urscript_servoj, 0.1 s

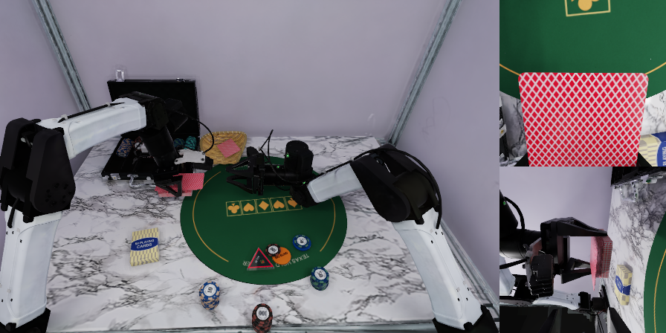R joints 35 138 84 54 -55 88, 399 42 128, 1 100 0, 4 0 -100, 35. L joints -25 125 113 -73 10 61, 387 185 98, 1 -18 -98, -100 -5 0, 62. Camera -160 -6 637, 76 0 -65, 0 -100 1
servoj([0.6040, 2.4097, 1.4646, 0.9465, -0.9653, 1.5359]) # right
rq_move(160) # right
servoj([-0.4444, 2.1802, 1.9653, -1.2793, 0.1775, 1.0728]) # left
rq_move(87) # left

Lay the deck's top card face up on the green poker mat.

servoj([0.6093, 2.4666, 1.4616, 1.0095, -0.9960, 1.5973]) # right
rq_move(158) # right
servoj([-0.4579, 2.1993, 2.0012, -1.3045, 0.1743, 1.0771]) # left
rq_move(100) # left
